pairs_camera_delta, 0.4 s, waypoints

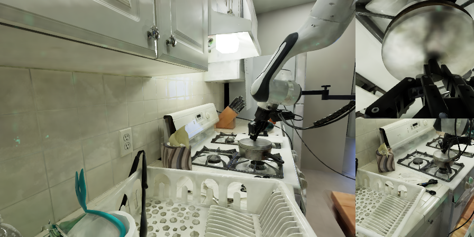R 390 93 885, -15 88 46, -87 10 -47, 22. Camera 373, -4 -99 -16

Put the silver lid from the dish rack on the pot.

position x=+1 y=+2 z=-1 rotation rx=+0.0 ry=+0.1 rz=+0.1 grip=+30
